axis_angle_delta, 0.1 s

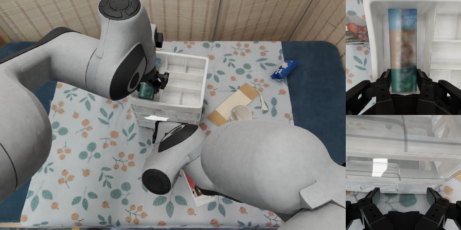R 507 -30 40, 62 -17 -76, -15 -98 10, 80. L 579 61 222, 8 -2 -100, -17 -99 1, 42. Camera 223 -18 858, 39 1 -92, -1 -100 -1

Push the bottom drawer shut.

right position: 0.0 0.0 0.0; rotation: -0.21 0.89 0.41 0.1; gripper: 8.0
left position: 0.0 0.0 0.0; gripper: 0.7
